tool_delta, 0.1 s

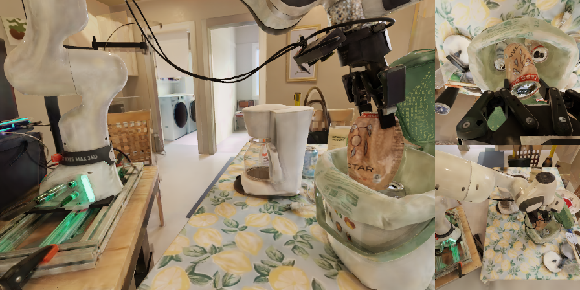R 296 75 408, 29 96 -3, 6 1 100, 56. Camera 384, -1 25 97, 100 5 0

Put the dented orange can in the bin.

R504506549498498500499
